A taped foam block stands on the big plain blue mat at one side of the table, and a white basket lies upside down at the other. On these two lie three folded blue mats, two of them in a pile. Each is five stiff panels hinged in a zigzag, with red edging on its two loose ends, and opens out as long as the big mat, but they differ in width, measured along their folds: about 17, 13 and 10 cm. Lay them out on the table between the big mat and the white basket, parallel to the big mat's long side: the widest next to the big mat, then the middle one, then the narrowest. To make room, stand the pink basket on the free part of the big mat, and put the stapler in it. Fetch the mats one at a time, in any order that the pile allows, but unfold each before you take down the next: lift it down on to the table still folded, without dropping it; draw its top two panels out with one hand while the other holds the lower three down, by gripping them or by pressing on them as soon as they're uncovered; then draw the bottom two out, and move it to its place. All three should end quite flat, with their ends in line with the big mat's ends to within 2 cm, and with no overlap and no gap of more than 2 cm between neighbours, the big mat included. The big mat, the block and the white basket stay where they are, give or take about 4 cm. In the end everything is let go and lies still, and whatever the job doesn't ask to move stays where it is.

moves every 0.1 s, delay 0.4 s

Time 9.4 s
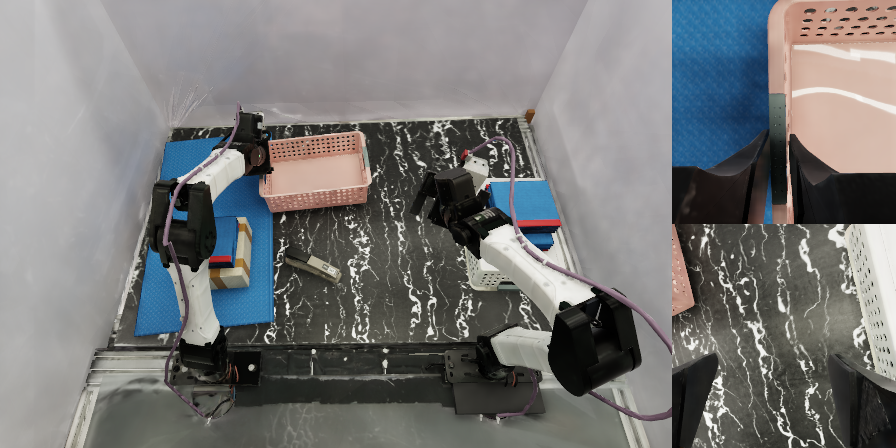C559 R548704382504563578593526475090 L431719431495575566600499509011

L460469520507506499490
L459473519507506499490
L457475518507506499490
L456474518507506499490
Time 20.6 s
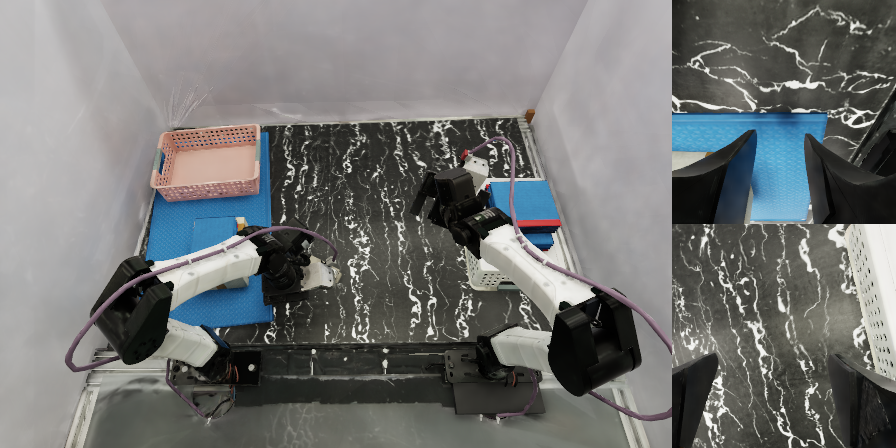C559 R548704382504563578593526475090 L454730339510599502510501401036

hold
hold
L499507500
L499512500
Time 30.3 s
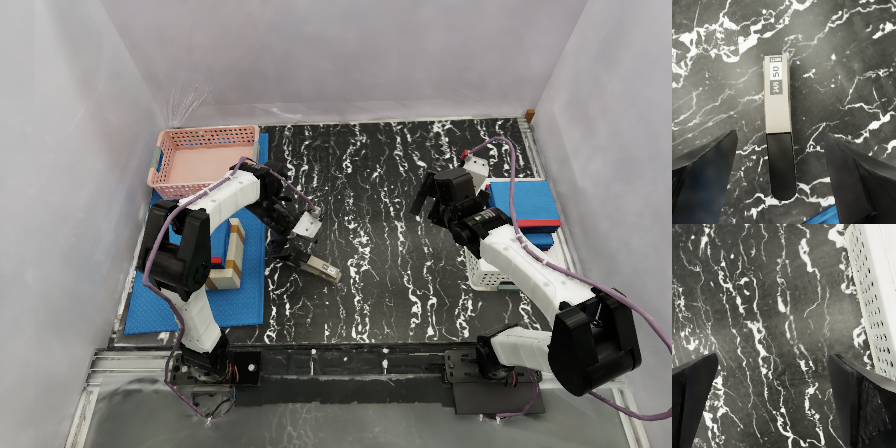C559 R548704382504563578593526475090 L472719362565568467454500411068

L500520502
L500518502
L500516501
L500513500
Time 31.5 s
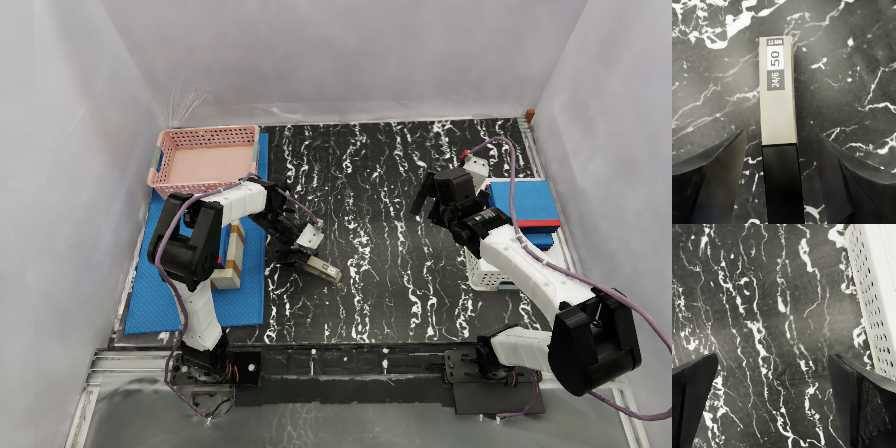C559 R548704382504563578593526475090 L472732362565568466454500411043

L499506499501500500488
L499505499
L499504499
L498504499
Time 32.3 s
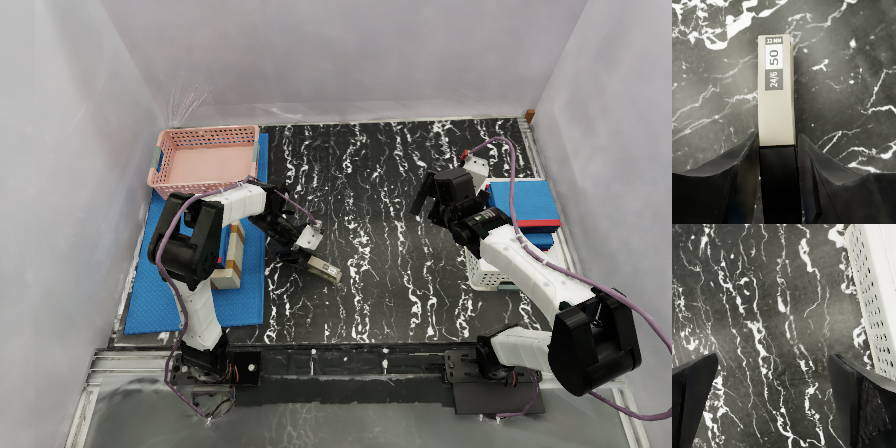C559 R548704382504563578593526475090 L472733362567566467455501411025

L498504499501500503490
L498482499
L498459499501500503490
L493453513501495503490
L488451525501489503490
L485456533501485502490
L480461536500482503490
L479462536500481503490
L480463536500481502490
L479465535499481502490
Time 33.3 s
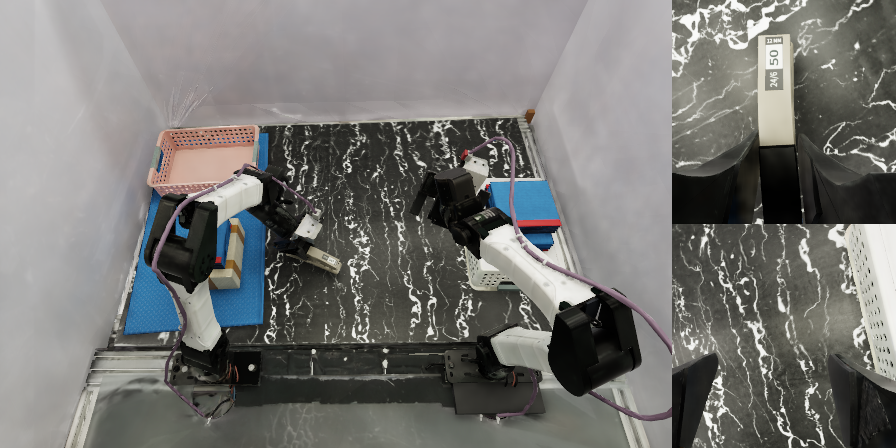C559 R548704382504563578593526475090 L471724368568568472461502408025

L477466535498481502490
L477467536498481501490
L475470535498481501490
L474472533497480501490
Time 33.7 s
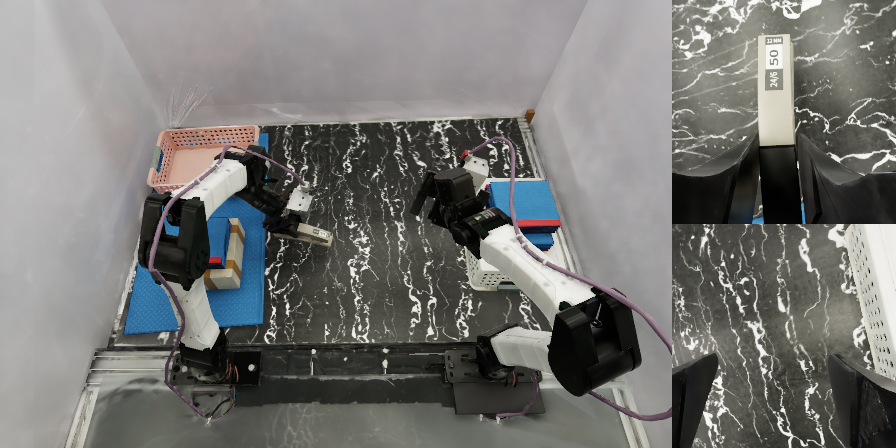C559 R548704382504563578593526475090 L464716380571569486477504403025

L473471533497480501490
L481476523498485501490
L480477524498486500490
L478478525498485500490
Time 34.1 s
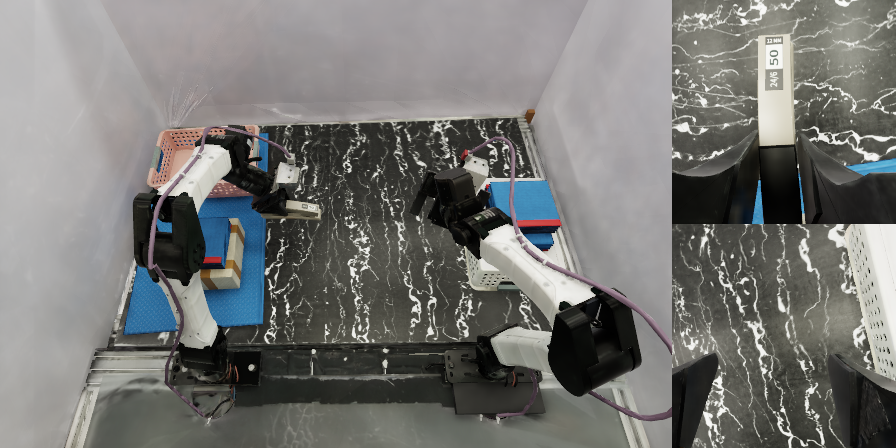C559 R548704382504563578593526475090 L457709392573569499495504400025

L473475532499483500490
L468475537500480500490
L466476536500480500490
L467478535500480500490
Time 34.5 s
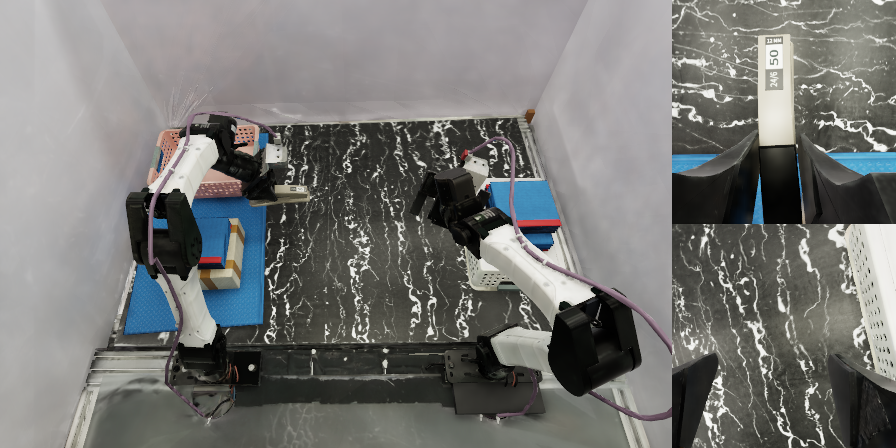C559 R548704382504563578593526475090 L451704399572569507509501400025

L467481535500480501490
L465483536500480501490
L464484537501480501490
L462486538502480501490
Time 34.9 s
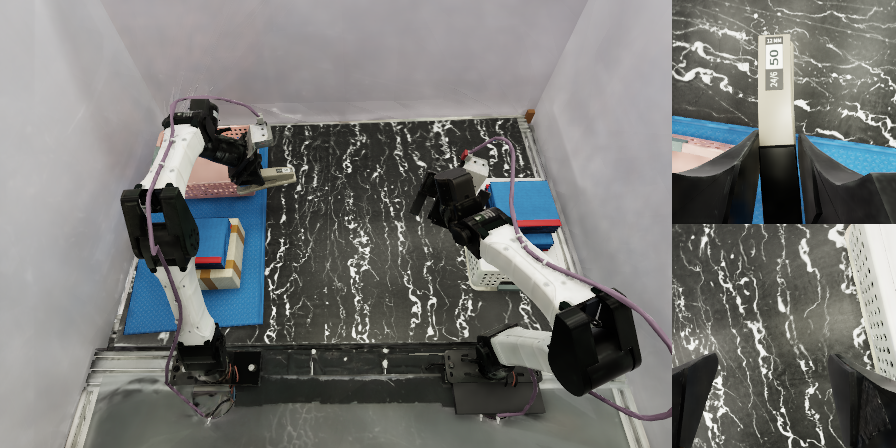C559 R548704382504563578593526475090 L441700410570568520527501404025

L461488537502479501490
L461489538503479501490
L460489539504479501490
L458490539505479501490
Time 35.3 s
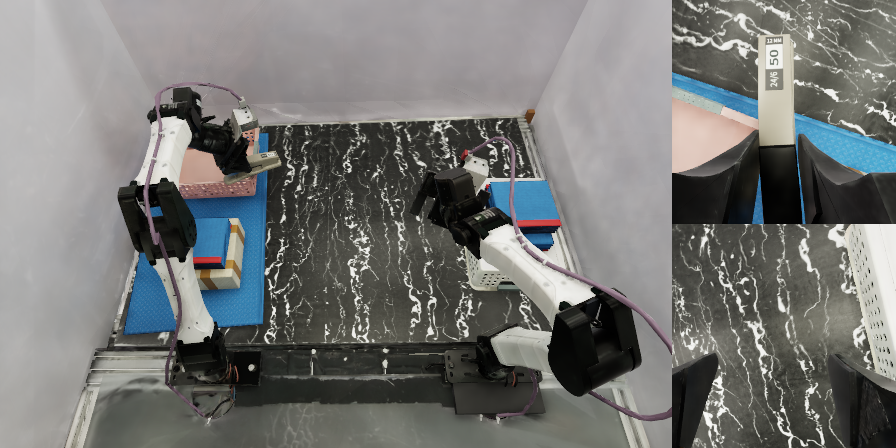C559 R548704382504563578593526475090 L431700419566569530544498410025

L457490539505479501490
L456491537505479502490
L458491535506481502490
L462490531506483502490
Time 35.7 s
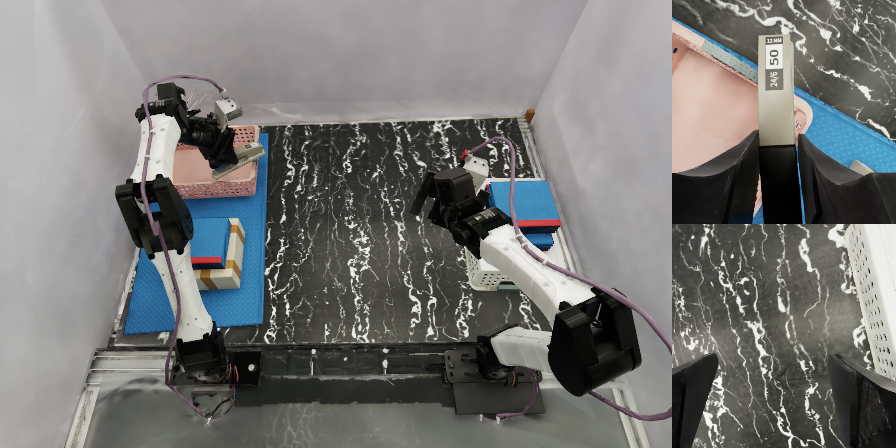C559 R548704382504563578593526475090 L420702428559570540559496420025

L468488528506485502490
L476484523507488502490
L483486521507492503490
L488487518507495503490
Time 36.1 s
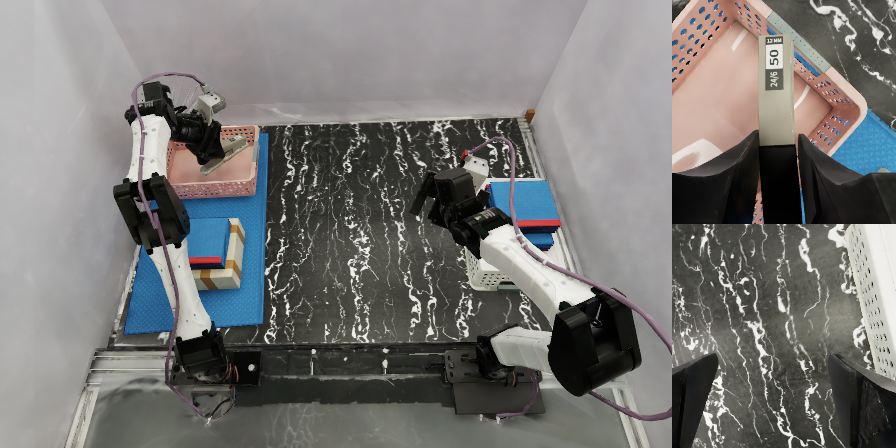C559 R548704382504563578593526475090 L408706435552571548572494431025

L490490518507496503490
L490492518507497503490
L490490517508497503490
L490489517508497503490
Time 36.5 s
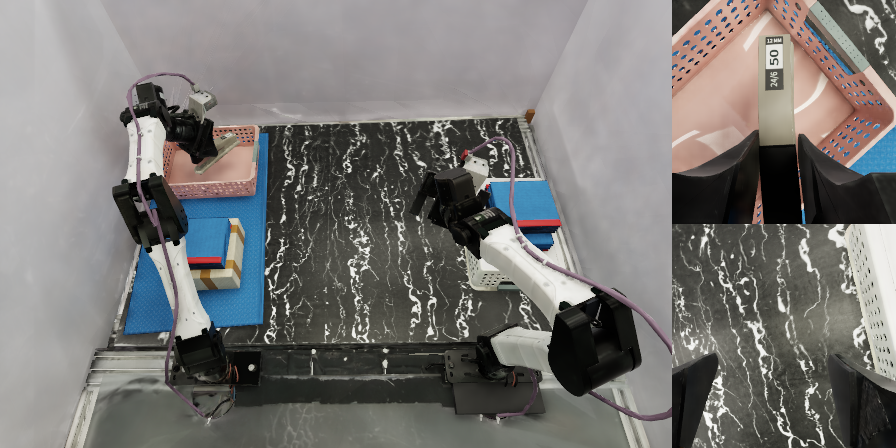C559 R548704382504563578593526475090 L404708438548571552577494436025

L490488517508497503490
L490490516507497503490
L491490514507497503490
L491487513507497503490
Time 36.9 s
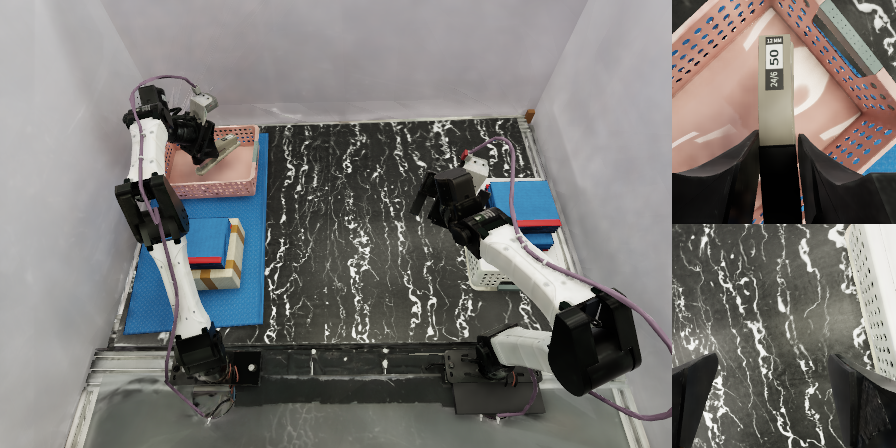C559 R548704382504563578593526475090 L403711440548571552577494437025

L491483512507497503490
L492482511507497503490
L492483510506497502490
L492483510506497502490
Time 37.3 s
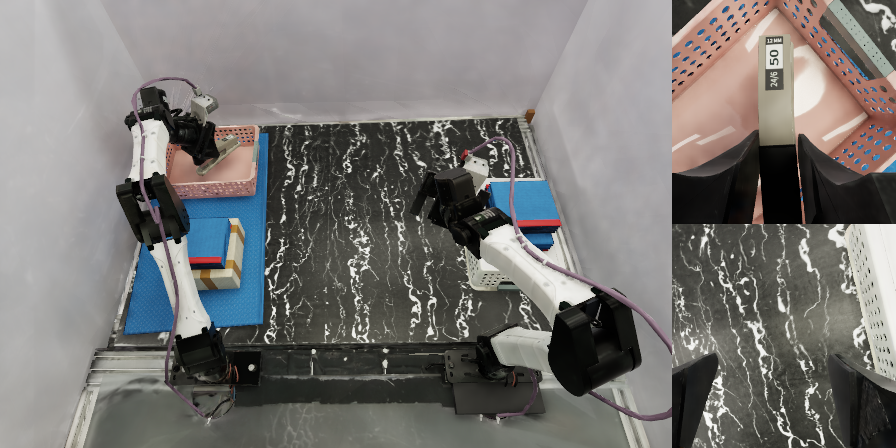C559 R548704382504563578593526475090 L403713441548571552577495437025

L493483509506498502490
L494484508505498502490
L496485507505499502490
L499490504503500501490
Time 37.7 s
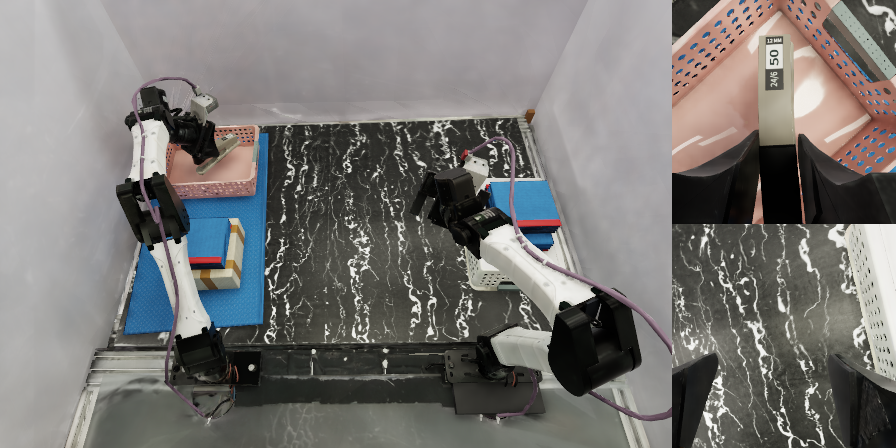C559 R548704382504563578593526475090 L402712442547570553578495437025

L501495501
L501497499
L501498499
L501500498
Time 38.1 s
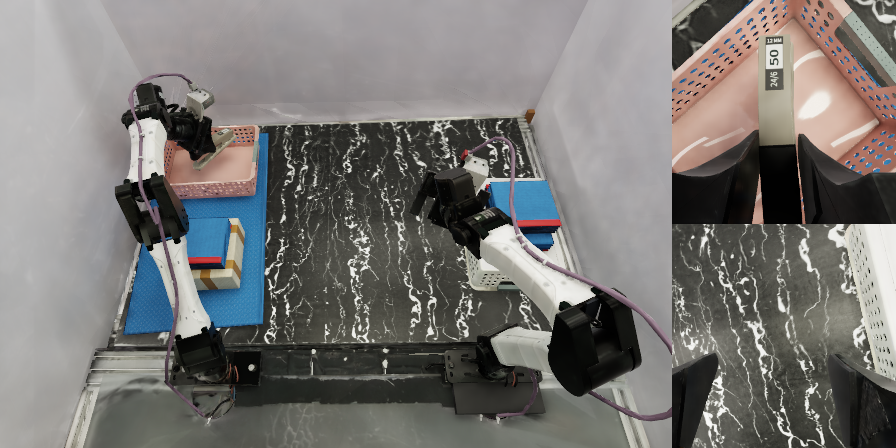C559 R548704382504563578593526475090 L401709444545568557579499439025

L501501498
L502502497
L502502497
L501502498
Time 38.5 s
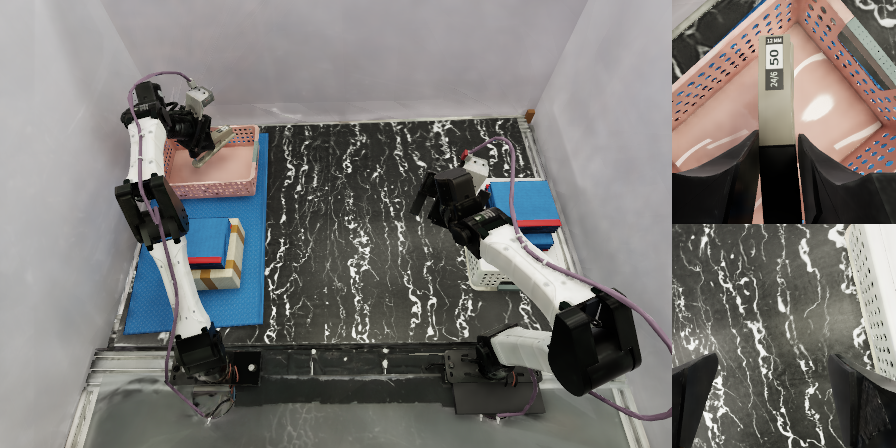C559 R548704382504563578593526475090 L400708445545568558579501439025

L501501498
L501501499
hold
L501516500
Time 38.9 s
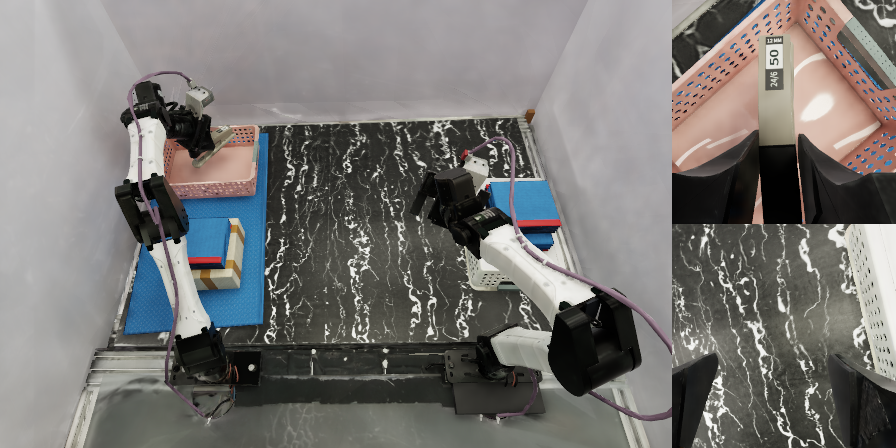C559 R548704382504563578593526475090 L401708444545568558579500439025

L500530501
L500536501
L500531502
L498517508507500502490
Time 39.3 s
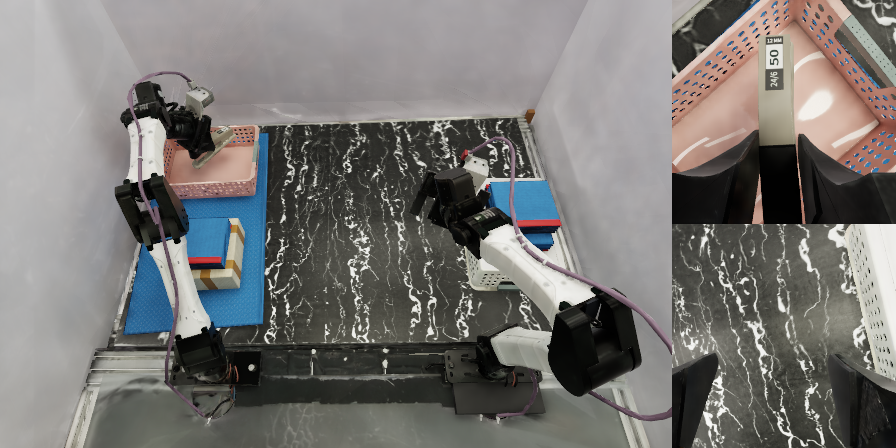C559 R548704382504563578593526475090 L401709444545569557579499439025

L498511511508500502490
L498507509507500502490
L498501509507500502490
L499500508506500502490
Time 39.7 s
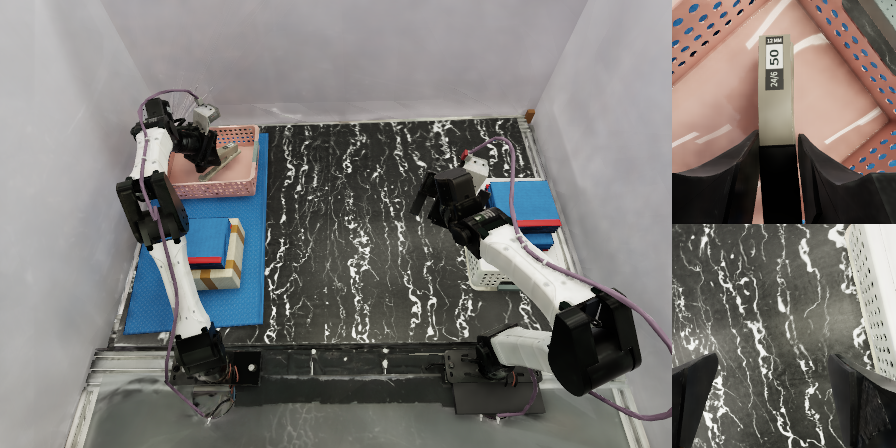C559 R548704382504563578593526475090 L401724442546571553579494439025

L500501505505500501490
L500501504504500501490
L500503504504500501490
L501503503503500501490
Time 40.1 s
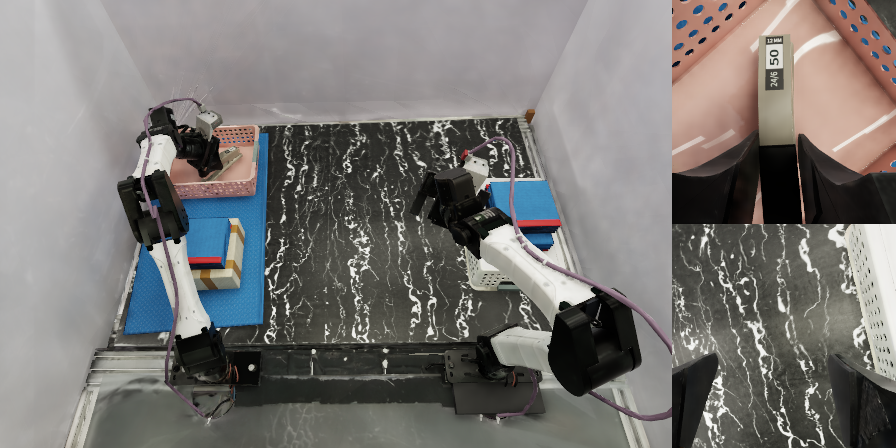C559 R548704382504563578593526475090 L401728443545570555579497439025

L501504503503500501490
L501504501
L501503500
L502503499
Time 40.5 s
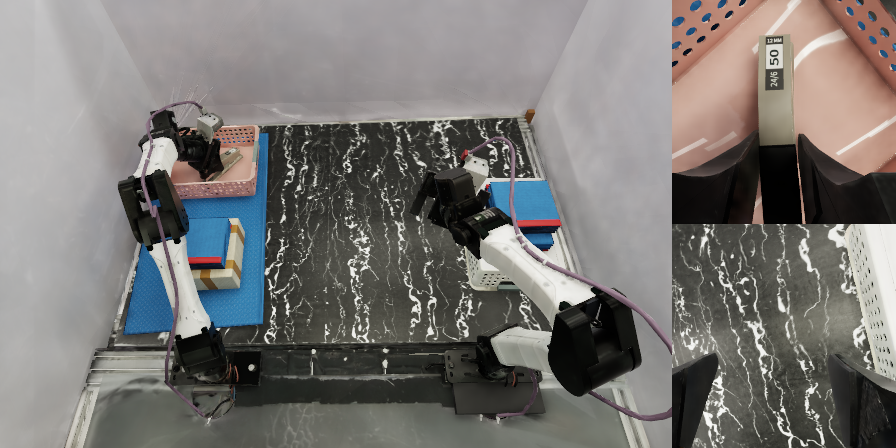C559 R548704382504563578593526475090 L400730444545569556579498439025

L502503498
L502503498
L502503498
L502502497
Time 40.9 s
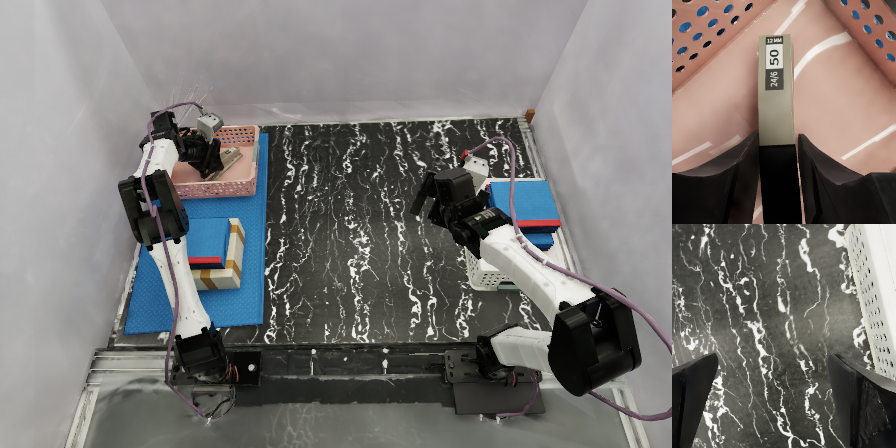C559 R548704382504563578593526475090 L400730444545568557579500439025

L502502497
L501502497
L500502497
L500502497
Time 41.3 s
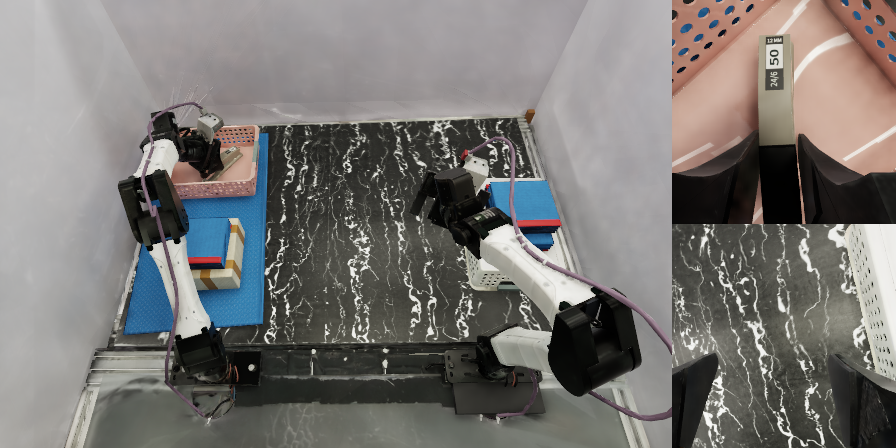C559 R548704382504563578593526475090 L400730445545568558579501439025

L500502497
L500502497
L500502497
L500502498
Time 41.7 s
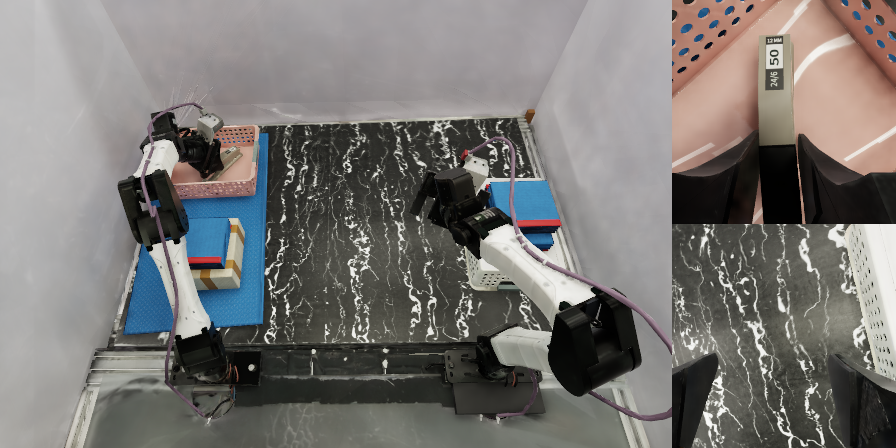C559 R548704382504563578593526475090 L400730444544568558579501439025

L500502498
L500502498
L500502498
L500502498
L500502498
L500501498
L501502498
L501502498
L501501498
L500501498
L500501499
R485503501499497504486 L500501499499500500526
R470507502498494508486 L500501499499500500526
R456509504498491512489 L500500500500500500522
R461506504499492512500 L499497506503501500500
R458502505500492514500 L499481508505501501500
R455499505500492515500 L499466508505501501500
R446501504499490517500 L500451508505501500500
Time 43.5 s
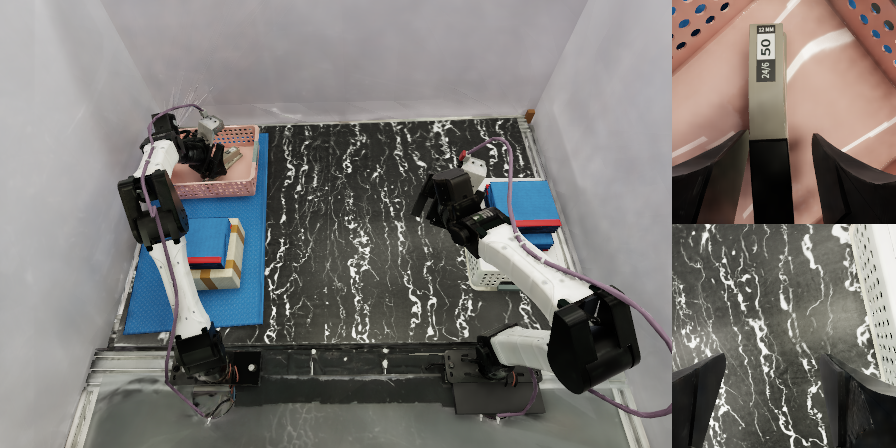C559 R544707382500565576593527477076 L401732442545570555579497439050

R456500504499492514500 L499454508505501501500
R455495504500492515500 L499458504504501501500
R452491505501492516500 L500465498
R443492505500490518500 L498464497
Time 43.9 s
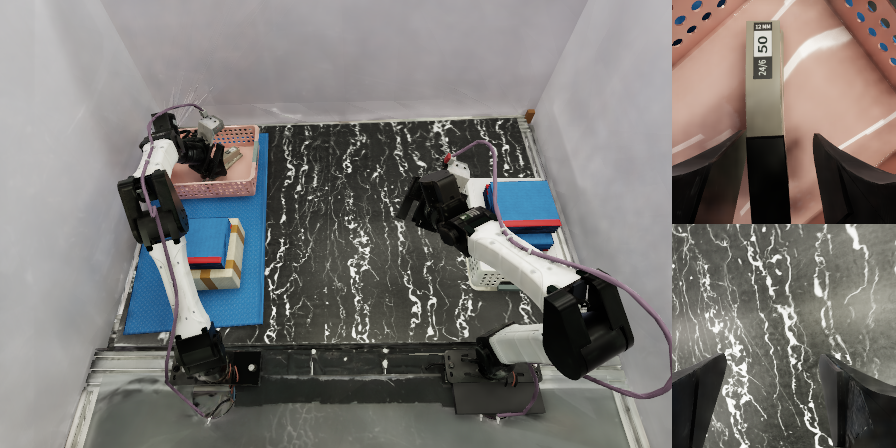C559 R533710382488567573592536482076 L401728442545570555579497439050

R453492504500492515500 L498467500504501500500
R454491504500492516500 L497465501505501501500
R451489503500491517500 L497466499504501501500
R443489502499489518500 L495461499504501501500
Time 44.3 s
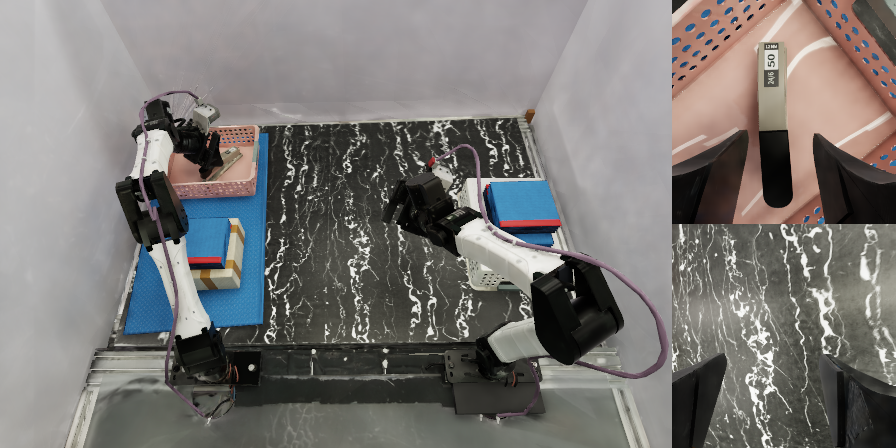C559 R522713382475567570588545488076 L401720442545570555579497439050

R438490500498488519500 L492460487504501504460
R437489499498488520500 L489468473502501507460
R439487498498488520500 L488477461499501510461
R439486498498488521500 L485479457499501513488
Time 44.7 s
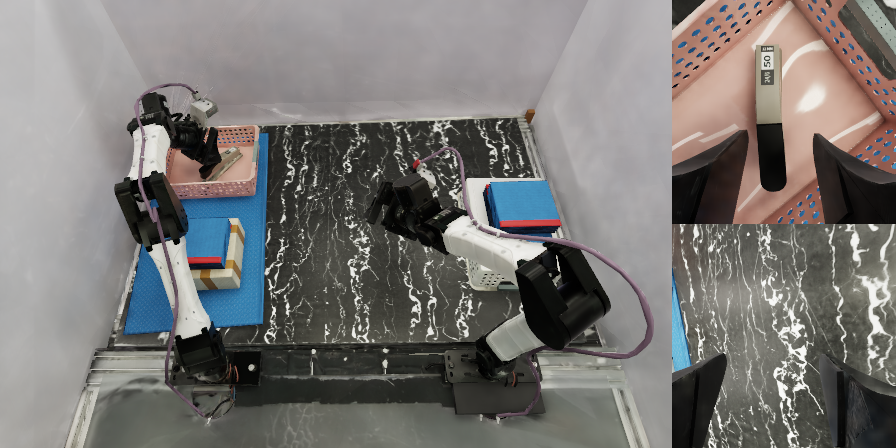C559 R511715381463566565584554492076 L401714442545570555579497439050

R438485497498488521500 L482482459501501516495
R440485496498488520500 L481488460500501516500
R440484495498487520500 L480492460500501517500
R440483494498487521500 L478493463501502518500
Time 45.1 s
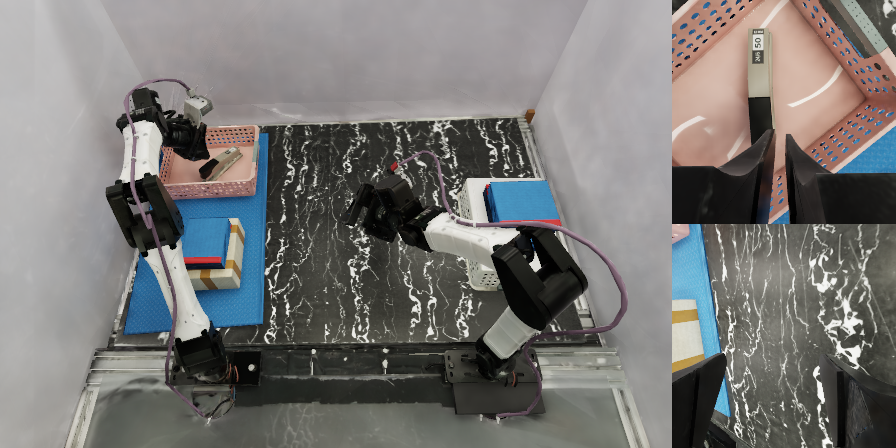C559 R496717380449563558576565496076 L399707432541574553580499440000

R443483494498487521500 L478495464502502518500
R443483493498487521500 L479493464503502517500
R444482492497487521500 L480492464503502517500
R446480492498487520500 L482492466503502516500
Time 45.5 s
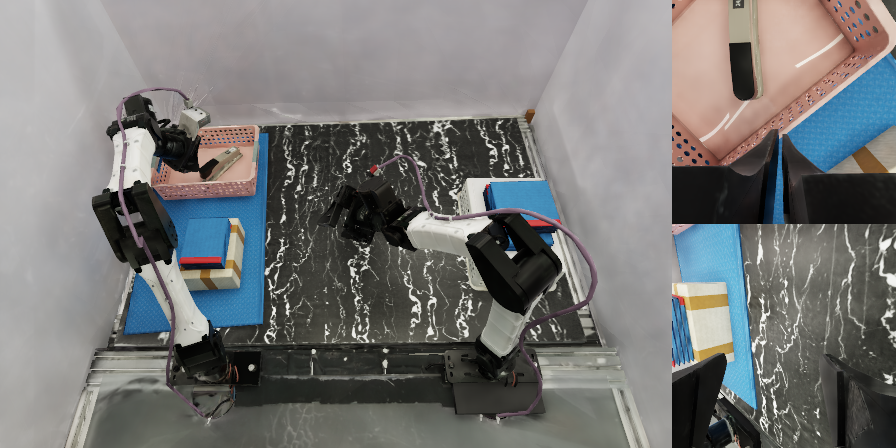C559 R482717379435558550566575500076 L396705417532581549579506439000

R447480491498486521500 L485493466503502515500
R448481490498486521500 L487495465502502514500
R451482490497486520500 L488498465501502512500
R453483488497486520500 L490499464501502511500
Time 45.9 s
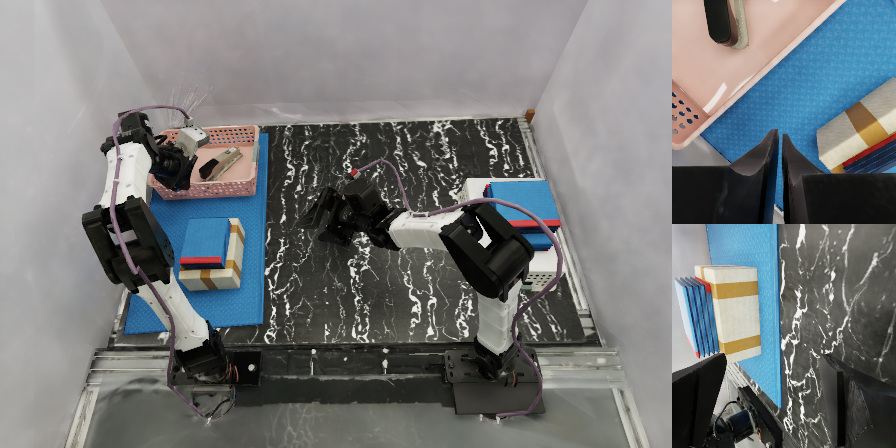C559 R468718378423549541555584502076 L393704402521586546577514438000

R455482487497485520500 L492500463501501510500
R457481488498486520500 L495502463500501510500
R461482488498486520500 L496503466500501509500
R466483488498487518500 L497504471500502508500
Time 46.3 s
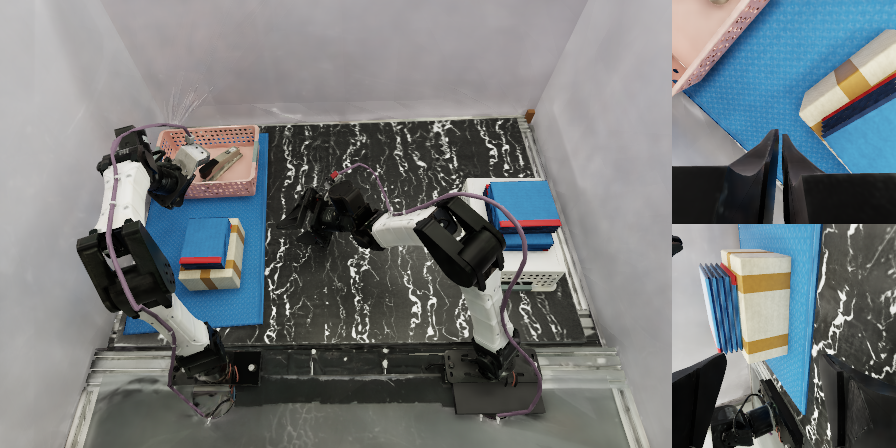C559 R455718377413539531542591502076 L392704389513588545575521437000

R472483488498488517500 L497506475500501506500
R476483488499489515500 L496507479500501505500
R480483488500490513500 L496506484500501504500
R485484490501492510500 L495504491500501504500
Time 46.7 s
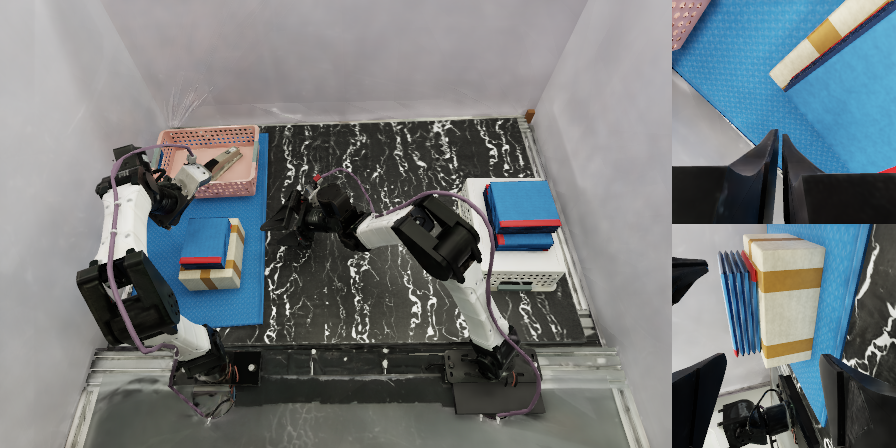C559 R445719375406527521528596502076 L393704376507590544574525437000

R485486490501491510500 L495503498500501503500
R485488490500491510500 L495502501
R484490490500491511500 L495503502
R485493489499491510500 L496503502
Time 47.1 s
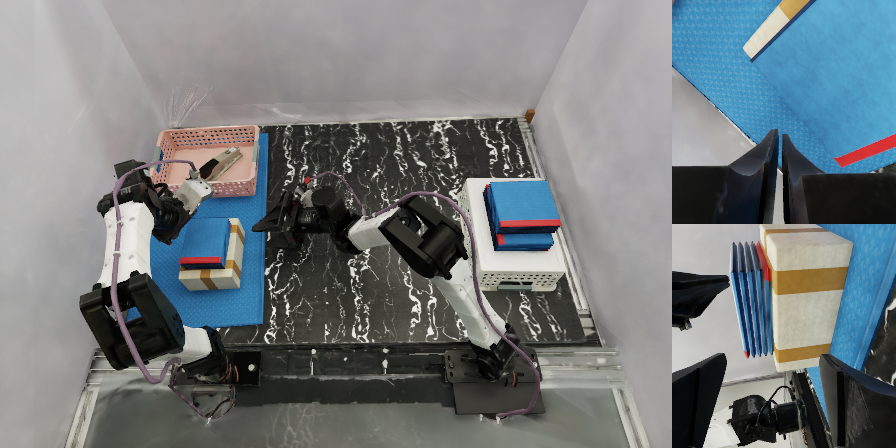C559 R440718374403519515519598500076 L394705370505590543573526437000

R485493488499490510500 L496503502
R485490488500490510500 L496503502
R488489489500491509500 L497503502
R492489489501493507500 L497502503
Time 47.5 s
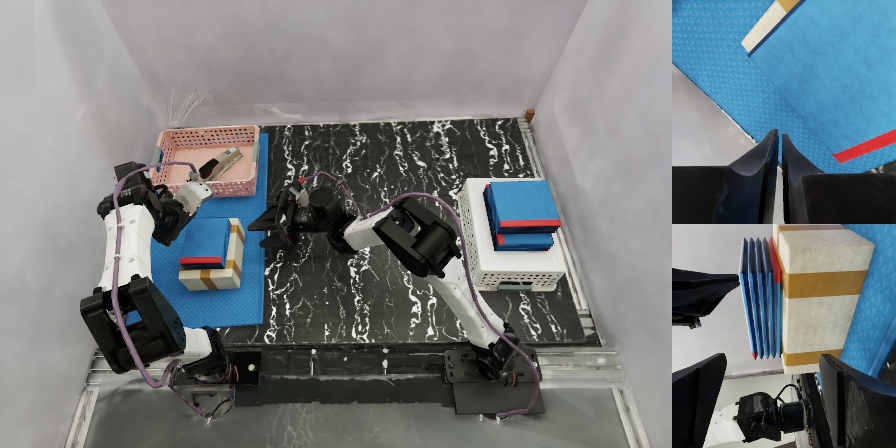C559 R437718374401513511513599499076 L394705369504590543573527437000

R494489490501495506500 L499502503
R495490491502496505500 L499501502
R495491492502496504500 L500501501
R495493492502496503500 L500502500
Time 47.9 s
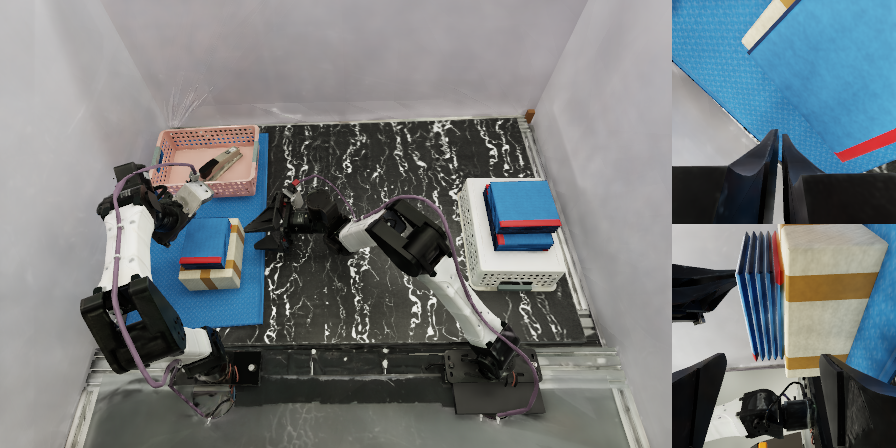C559 R434718373400508506507600498076 L393705369503590543572528436000

R496495493501496502500
R497497495501497502500
R499499498
hold
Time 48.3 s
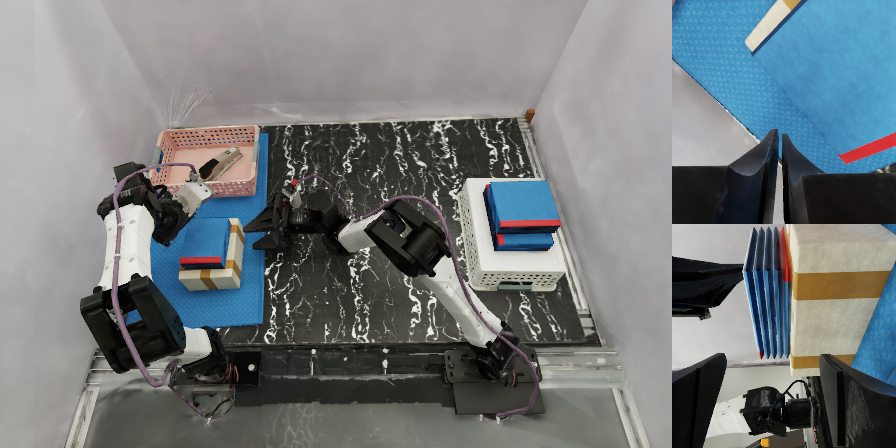C559 R434716372400505504505600499076 L393706370503590544572528436000

hold
hold
R501500502
hold
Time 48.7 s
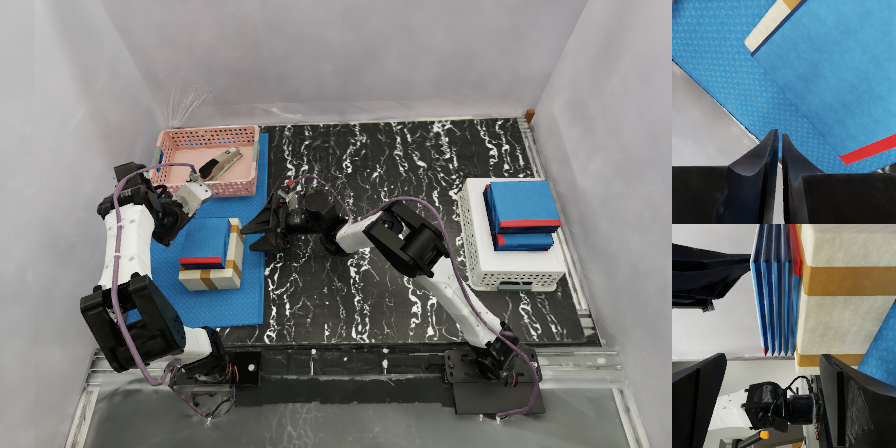C559 R433715371400503501503600500076 L393706370503590543572528436000

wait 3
R495499500 L499508500
R490498499 L498517499
R485498498 L497524499
R483501496499499499500 L496525501
R487506495498499498500 L500515505
R492509497497500497500 L504505507503500501500
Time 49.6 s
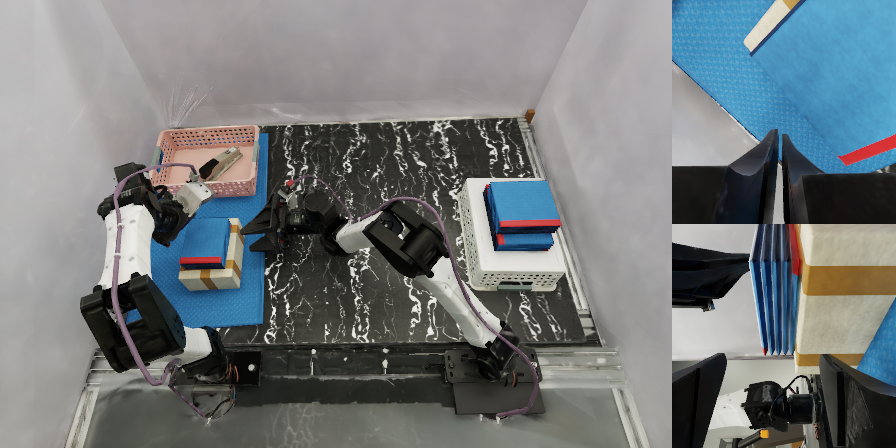C559 R432714371400502501502600500076 L393708369503590543572527436000

R497510499497501496500 L512498508504501501500
R498509500497501496500 L518496507503500501500
R498508500497501496500 L524496505
R498507500498501497500 L526494503
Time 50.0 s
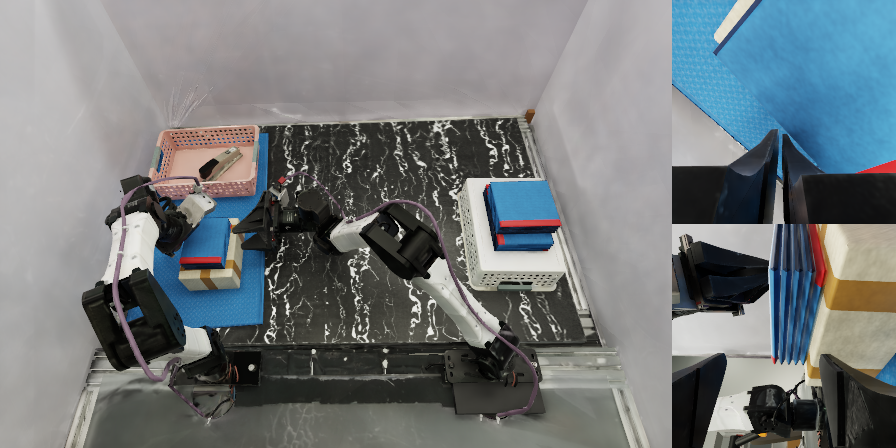C559 R428712370400500499499600503076 L392715367503591541573526436000

R498506500498501497500 L524494501
R498504501 L521494500502498499500
R498503500 L518494500502498499500
R499500500 L513495500502498499500
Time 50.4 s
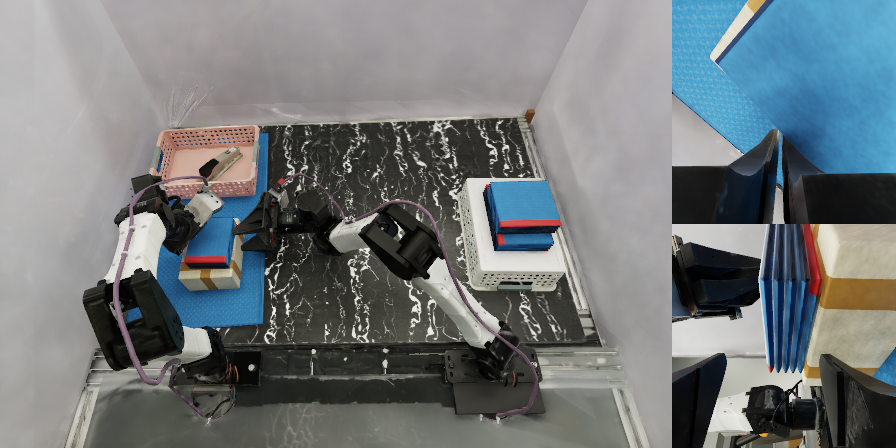C559 R428714370400501499501600501076 L397716369503591541571527435000

L512495500
L512495500
L513495500
L514495500
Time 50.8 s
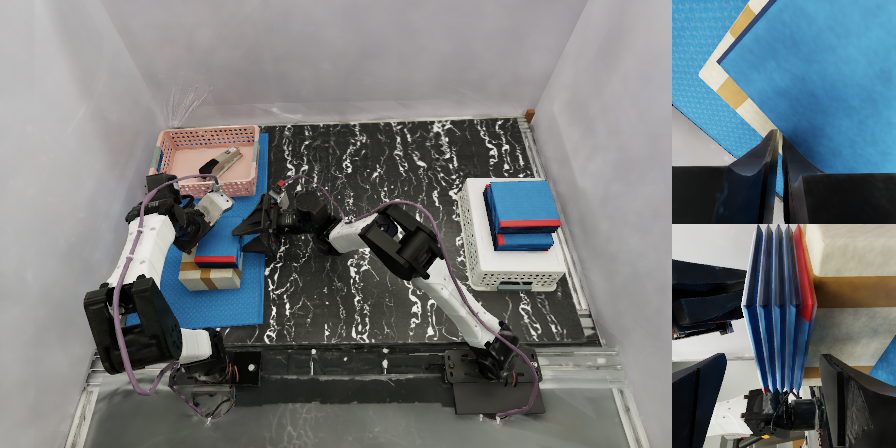C559 R428715370400503499503600499076 L402715369503591542572527436000

L513495500
R501499500501500501490 L510495500
R501499500501500501490 L508495500
R500500500501500501493 L506495500
